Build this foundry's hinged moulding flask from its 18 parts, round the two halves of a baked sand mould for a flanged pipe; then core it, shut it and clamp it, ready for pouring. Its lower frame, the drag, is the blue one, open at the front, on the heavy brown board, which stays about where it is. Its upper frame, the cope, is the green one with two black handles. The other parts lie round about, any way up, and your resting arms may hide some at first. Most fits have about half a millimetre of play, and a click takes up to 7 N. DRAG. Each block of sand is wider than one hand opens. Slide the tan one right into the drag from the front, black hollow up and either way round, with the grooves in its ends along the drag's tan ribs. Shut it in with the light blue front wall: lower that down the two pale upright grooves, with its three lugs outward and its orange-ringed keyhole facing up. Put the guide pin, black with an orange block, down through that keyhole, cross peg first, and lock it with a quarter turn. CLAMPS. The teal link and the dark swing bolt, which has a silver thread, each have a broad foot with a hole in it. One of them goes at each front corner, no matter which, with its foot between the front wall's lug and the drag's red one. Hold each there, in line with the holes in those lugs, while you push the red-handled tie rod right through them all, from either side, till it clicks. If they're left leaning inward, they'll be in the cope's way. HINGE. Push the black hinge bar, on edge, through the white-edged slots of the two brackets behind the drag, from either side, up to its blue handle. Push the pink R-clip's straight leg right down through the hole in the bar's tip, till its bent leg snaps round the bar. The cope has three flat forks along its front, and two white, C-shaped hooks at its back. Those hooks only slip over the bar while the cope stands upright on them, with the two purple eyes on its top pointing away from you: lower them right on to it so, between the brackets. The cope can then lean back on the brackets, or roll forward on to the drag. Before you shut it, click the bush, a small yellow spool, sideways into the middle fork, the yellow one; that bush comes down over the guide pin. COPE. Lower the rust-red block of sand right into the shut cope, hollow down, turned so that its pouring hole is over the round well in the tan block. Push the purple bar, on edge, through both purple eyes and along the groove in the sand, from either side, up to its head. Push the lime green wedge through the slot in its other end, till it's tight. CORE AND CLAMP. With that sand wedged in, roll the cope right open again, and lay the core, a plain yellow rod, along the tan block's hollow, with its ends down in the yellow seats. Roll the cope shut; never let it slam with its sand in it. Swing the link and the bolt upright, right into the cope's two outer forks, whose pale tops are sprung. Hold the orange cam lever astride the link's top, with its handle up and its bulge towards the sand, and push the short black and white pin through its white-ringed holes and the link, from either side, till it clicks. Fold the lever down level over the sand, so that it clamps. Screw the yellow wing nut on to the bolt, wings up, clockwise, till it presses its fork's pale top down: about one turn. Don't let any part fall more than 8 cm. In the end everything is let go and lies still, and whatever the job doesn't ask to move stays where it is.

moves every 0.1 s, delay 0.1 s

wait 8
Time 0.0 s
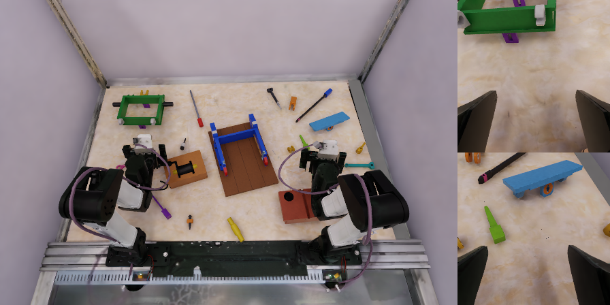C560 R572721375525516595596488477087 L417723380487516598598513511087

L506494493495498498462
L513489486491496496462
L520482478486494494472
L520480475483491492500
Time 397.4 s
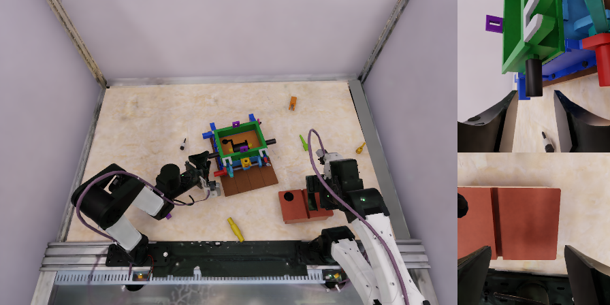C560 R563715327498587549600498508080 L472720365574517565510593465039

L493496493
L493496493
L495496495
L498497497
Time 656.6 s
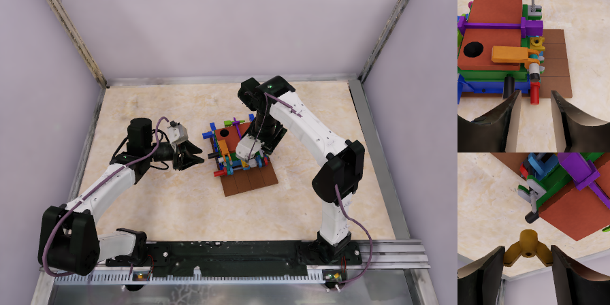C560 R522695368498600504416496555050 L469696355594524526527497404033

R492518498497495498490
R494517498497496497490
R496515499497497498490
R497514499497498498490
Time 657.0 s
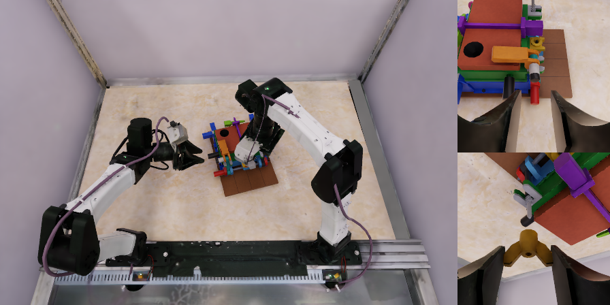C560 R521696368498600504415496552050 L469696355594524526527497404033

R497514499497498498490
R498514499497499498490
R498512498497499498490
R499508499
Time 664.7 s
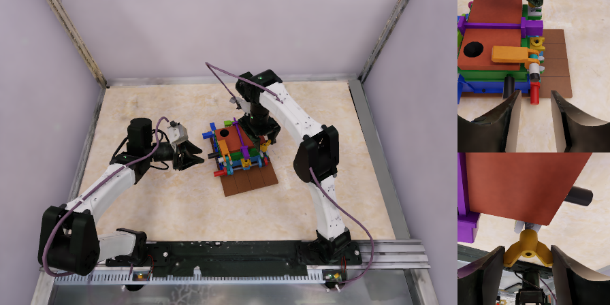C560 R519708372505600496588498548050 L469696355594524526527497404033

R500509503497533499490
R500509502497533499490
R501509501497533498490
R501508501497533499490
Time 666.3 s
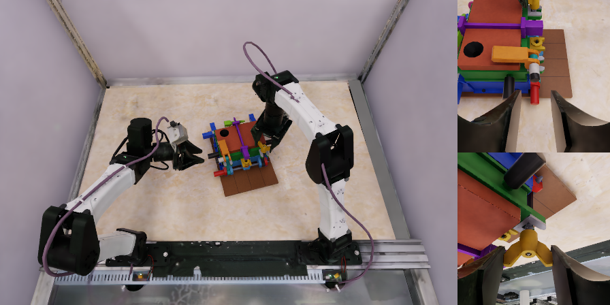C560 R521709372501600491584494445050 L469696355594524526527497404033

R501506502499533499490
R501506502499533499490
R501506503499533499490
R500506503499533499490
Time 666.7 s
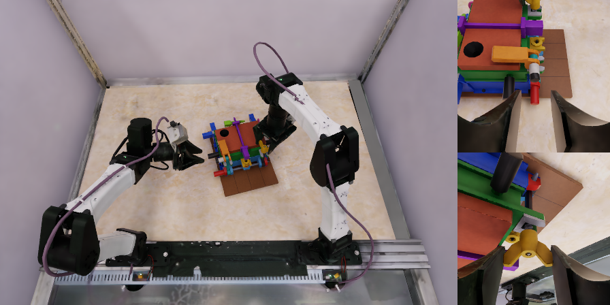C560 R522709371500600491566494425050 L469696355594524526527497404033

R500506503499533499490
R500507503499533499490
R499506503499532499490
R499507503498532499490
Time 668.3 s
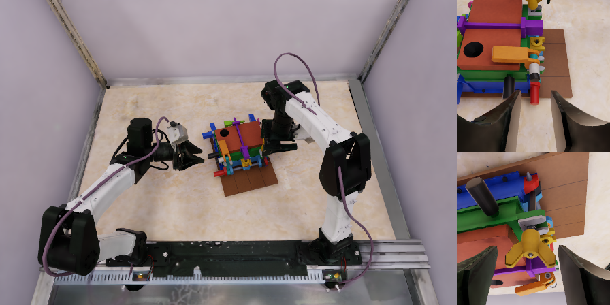C560 R523709371496600494499494400066 L469696355594524526527497404033

R500500500499492500500
R501495501499484500500
R501493502499477500500
R501489502500472501500
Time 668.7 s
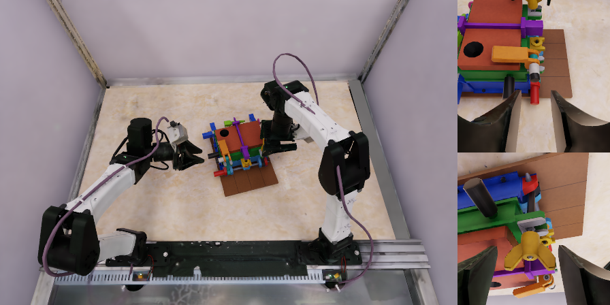C560 R522710372496600493504493400066 L469696355594524526527497404033

R502490500500469501500
R504493497499468500500
R504494497499467500500
R503496497499467500500
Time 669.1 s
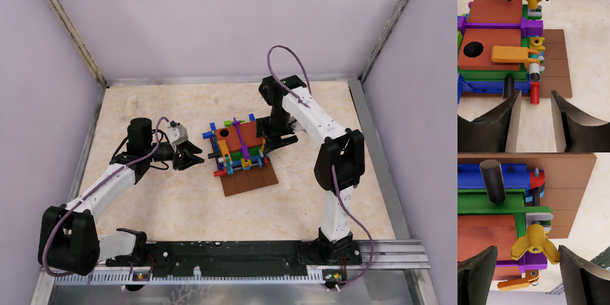C560 R521708373497600493529494404066 L469696355594524526527497404033

R503495497499467500500
R503495498500467500500
R504494498500475500500
R505495498500483500500
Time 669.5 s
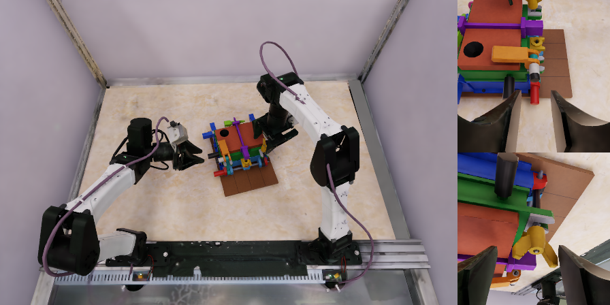C560 R521708373498600492555494417066 L469696355594524526527497404033

R505495497500489499500
R504495499500493499500
R504495499500495499500
R503495500500496499500
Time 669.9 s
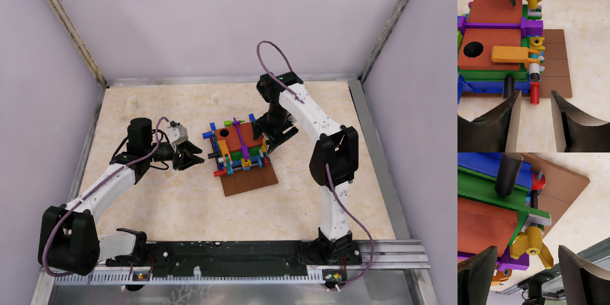C560 R521708373498600491560494420066 L469696355594524526527497404033

R503496500500496499500
R503498500
R503500500
R502501500
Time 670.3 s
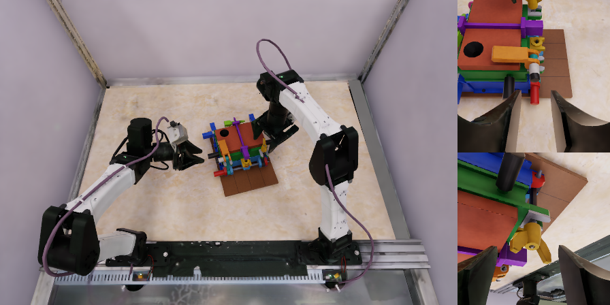C560 R521707373499600491563494422066 L469696355594524526527497404033

hold
hold
hold
hold
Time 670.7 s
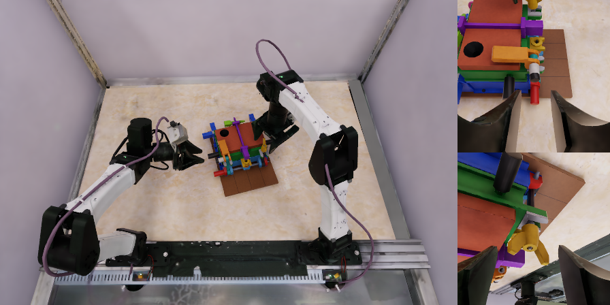C560 R521707372500600491563493423066 L469696355594524526527497404033

R499499502501493501500
R499499502501485501500
R499500502500478501500
R499500500500474501500
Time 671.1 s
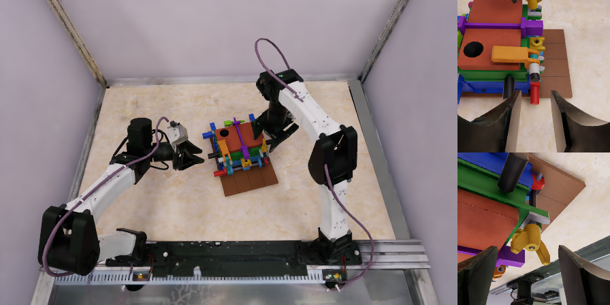C560 R521707373499600492568494427066 L469696355594524526527497404033

R499501498499472501500
R499500496499471501500
R498499496499470501500
R498499496499470501500
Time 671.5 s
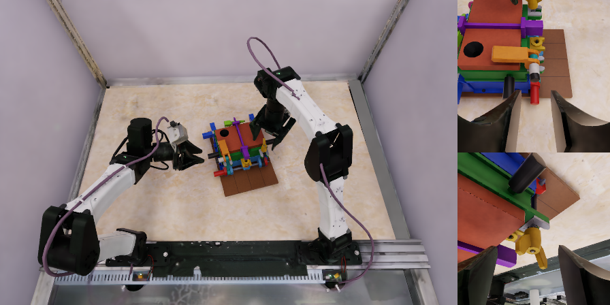C560 R521707374501600492585495448066 L469696355594524526527497404033

R498500496499469501500
R498500496499469501500
R498500496499469501500
R497500497500469501500
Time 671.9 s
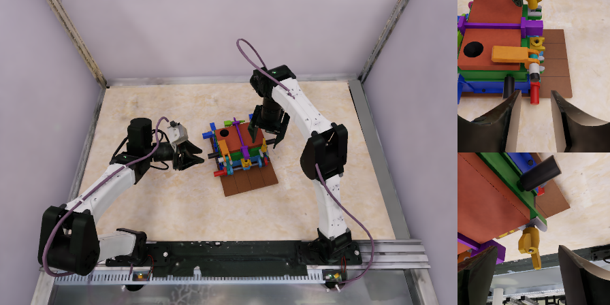C560 R520707374502600492595496470066 L469696355594524526527497404033

R498500497500470501500
R497500497500470501500
R497500498500470501500
R497500498500469502500
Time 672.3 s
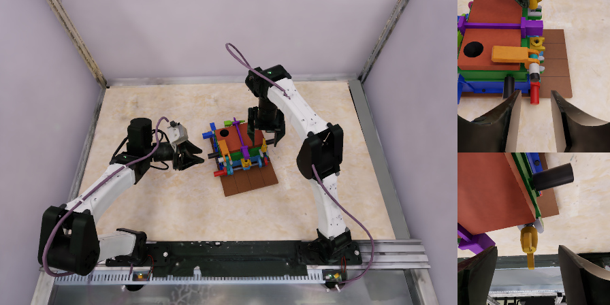C560 R520707374503600493600497497066 L469696355594524526527497404033

R497500497499469502500
R498500497499469501500
R497500497499470502500
R498500496498470501500
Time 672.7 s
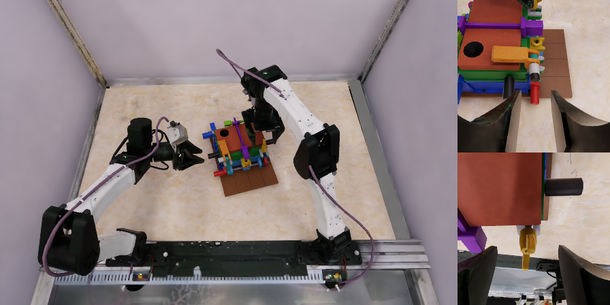C560 R519707374503600495597498524066 L469696355594524526527497404033

R498500495498470501500
R498500495498469501500
R497500495498469501500
R497500494498469501500
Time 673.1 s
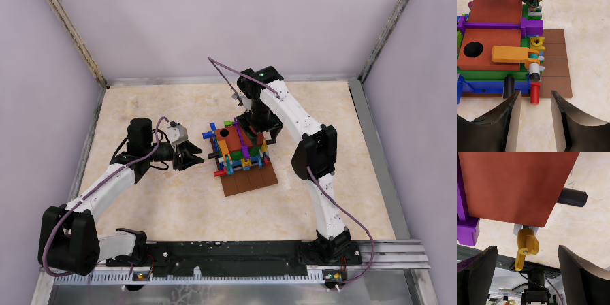C560 R518707373504600496587499549066 L469696355594524526527497404033

R498500495498470501500
R498500495498470501500
R499501494498470502500
R499501494498470502500
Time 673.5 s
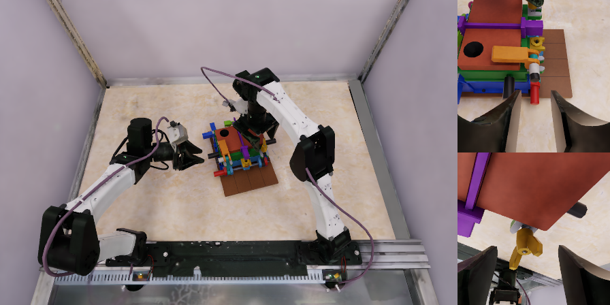C560 R518707373504600497568499573066 L469696355594524526527497404033

R498501493498469502500
R496497495500469503500
R495495495501469504500
R495493496502469505500
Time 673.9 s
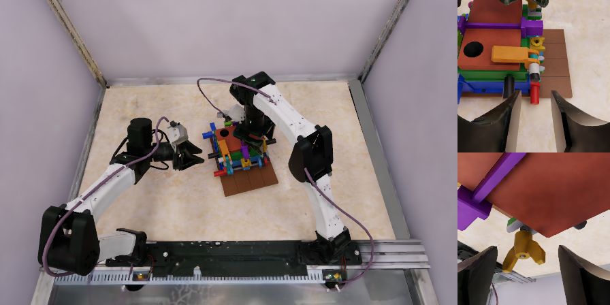C560 R519710371507600493546503589066 L469696355594524526527497404033

R496491497502470506500
R495489499504470507500
R495488499504470507500
R494490498504470507500
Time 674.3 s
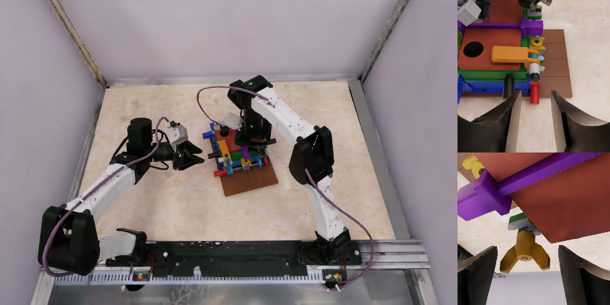C560 R519710370507599493524505597066 L469696355594524526527497404033

R493490499503477506500
R493491500503485506500
R494491500503492505500
R494491500503496505500
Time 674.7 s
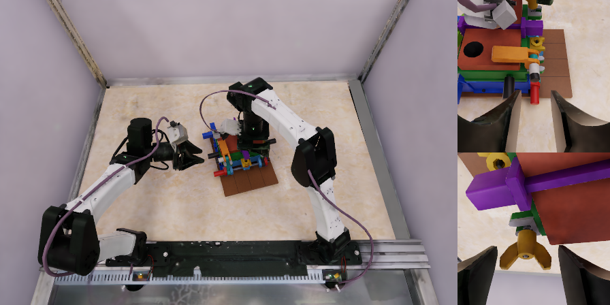C560 R519710369507600494503506600066 L469696355594524526527497404033

R494491499503497505500
R494491499503498505500
R495492499503499505500
R496493498503499503500
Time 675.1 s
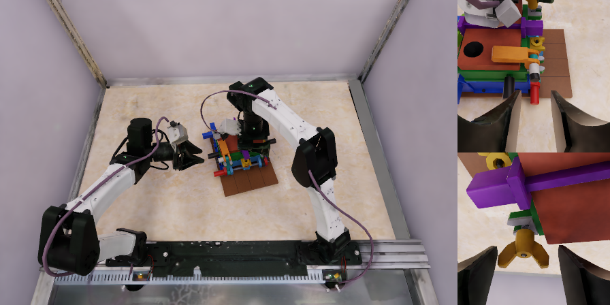C560 R519709370505600496501504600066 L469696355594524526527497404033

R497497498
R497501498
R498504499
R500505499
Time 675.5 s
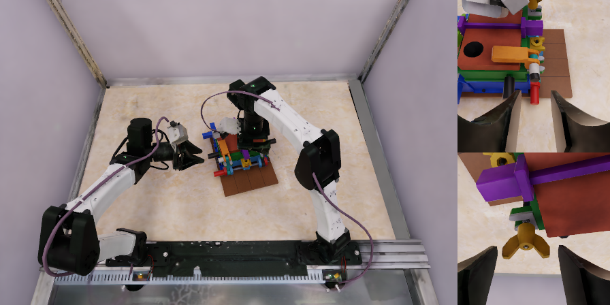C560 R518706370503600499500501600066 L469696355594524526527497404033

R500504499
R500503499
hold
hold
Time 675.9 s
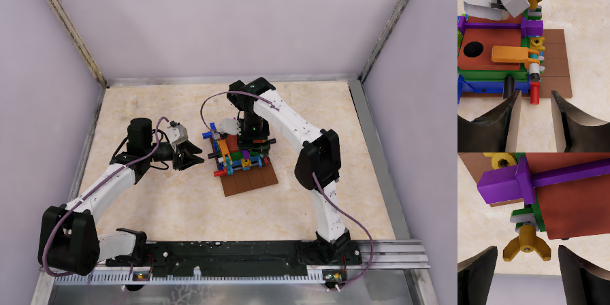C560 R518707369503600499500501600066 L469696355594524526527497404033

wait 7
R501499501499499500500
R501496501500497500500
R501496502500497500500
R501497502
R501497501500498500460
R501498500499498499460
R501498501499498499460
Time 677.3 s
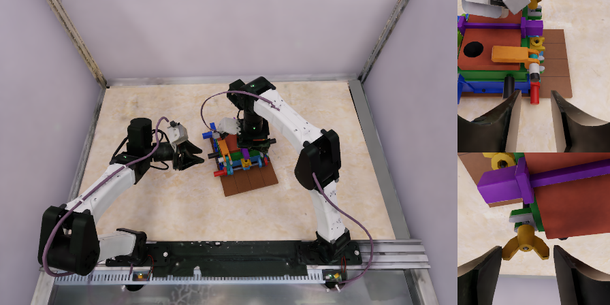C560 R518706369502600498499502600053 L469696355594524526527497404033

R501499504501498499460
R501499503501498499460
R502499502501499499460
R502500503501507499490
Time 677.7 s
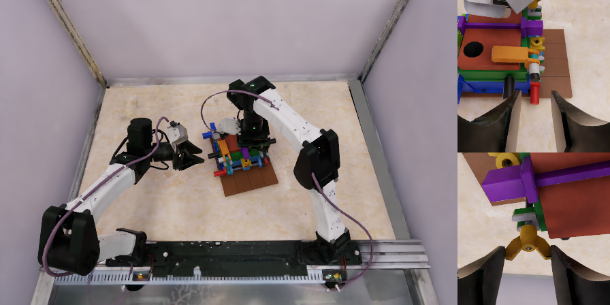C560 R518706369502600497497503600050 L469696355594524526527497404033

R502500504501516499490
R502500504501523499490
R501500503501528499490
R502500503501531499490
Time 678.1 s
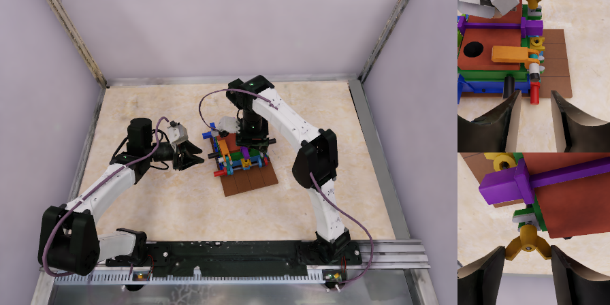C560 R517706369503600497506503600050 L469696355594524526527497404033

R503500503501533499490
R503500503501534499490
R503501502501534499490
R503501502501534498490
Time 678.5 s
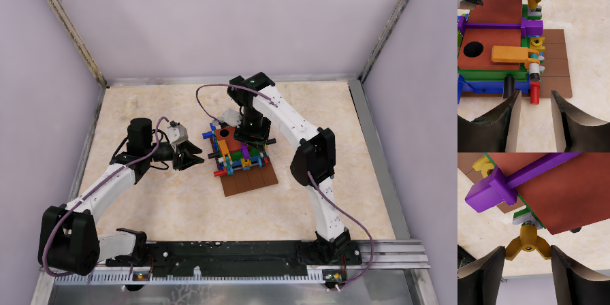C560 R517706370503600496532502595050 L469696355594524526527497404033

R503501502501534498490
R502501502500534498490
R502501502500533498490
R503501501500533498490
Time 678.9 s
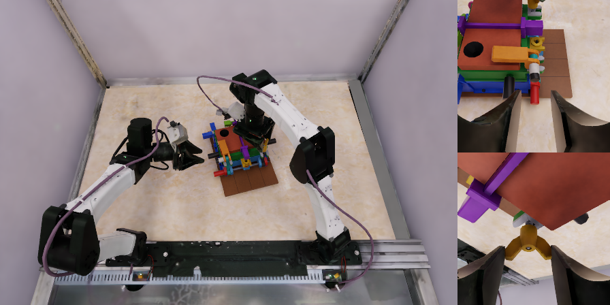C560 R517706371503600496556501583050 L469696355594524526527497404033

R503501501501534498490
R503501501501534498490
R502502502501534498490
R502502502501534498490
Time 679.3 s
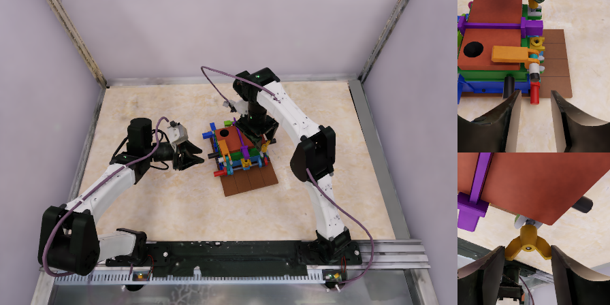C560 R518706371504600495576500565050 L469696355594524526527497404033

R502502502501534498490
R502502502501534498490
R502502502500534499490
R502502502500534499490
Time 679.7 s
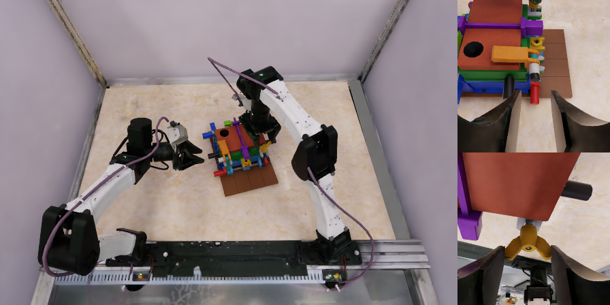C560 R518706372504600494591499542050 L469696355594524526527497404033

R502502501500534498490
R502503500500534498490
R501503499500534498490
R502502499501534499490
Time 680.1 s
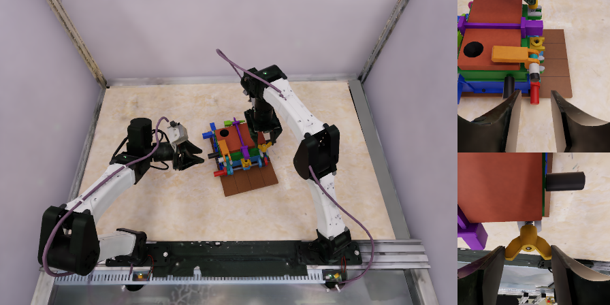C560 R519706373504600493599497516050 L469696355594524526527497404033

R502502500501534499490
R501502501502534499490
R500502503502534499490
R501502503502534499490
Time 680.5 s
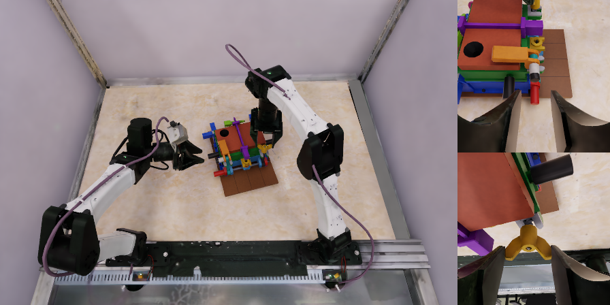C560 R520706372504600491599495489050 L469696355594524526527497404033

R501502503502534499490
R501502502502534499490
R500502502502534499490
R500502502502534499490
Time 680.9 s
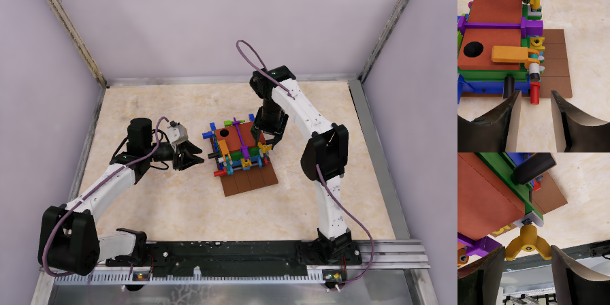C560 R521706372503599490593494463050 L469696355594524526527497404033

R500502503502534499490
R500502503502534499490
R500502503503535499490
R500503503503535499490
